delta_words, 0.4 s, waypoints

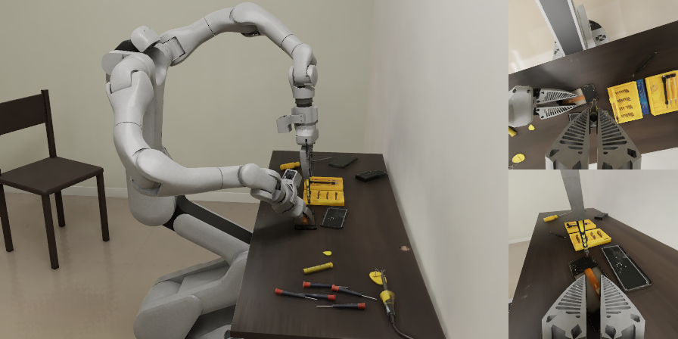R 166 791 1718, 40 61 69, 87 0 -50, 31. L 182 674 1800, 8 100 -5, 37 1 93, 15. Camera 811, 0 34 94, 100 0 0

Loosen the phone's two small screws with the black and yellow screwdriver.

R left 1 down 2 tipaway 0 open 2 L right 8 up 4 away 5 ccw 1 tipright 1 close 15
